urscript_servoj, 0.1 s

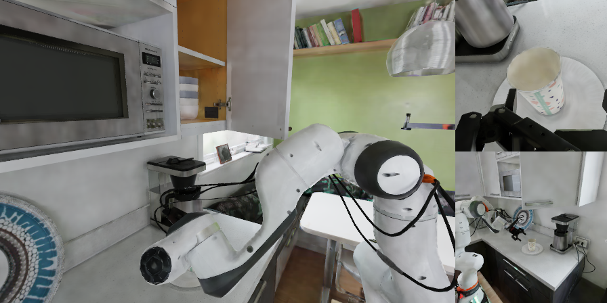R joints 38 8 -8 -122 -63 107 -30, 562 90 140, 40 -77 -49, -91 -26 -34, 87. Camera 113 601 613, 52 -83 -20, -85 -53 1
servoj([0.6681, 0.1470, -0.1349, -2.1286, -1.1052, 1.8627, -0.5284])
rq_move(0)

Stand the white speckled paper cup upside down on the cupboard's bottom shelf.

servoj([0.6974, 0.2940, -0.1219, -2.0530, -1.1712, 1.7744, -0.5884])
rq_move(1)
